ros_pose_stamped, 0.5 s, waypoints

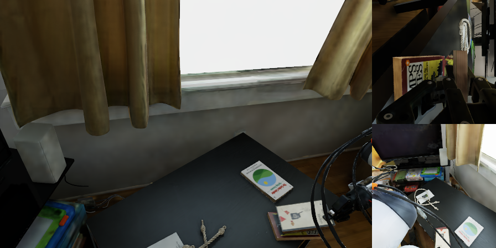R 293 -237 94, -3 92 -40, 14 40 91, 18. Camera 24 450 862, 73 -32 -60, -35 -93 6
pose: {position: {x: 0.2934, y: -0.2370, z: 0.0938}, orientation: {x: -0.050, y: -0.835, z: -0.546, w: 0.051}}
gripper: {position: 0.0176}

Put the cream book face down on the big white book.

pose: {position: {x: 0.2904, y: -0.1723, z: 0.2512}, orientation: {x: 0.188, y: -0.921, z: -0.320, w: 0.116}}
gripper: {position: 0.0000}
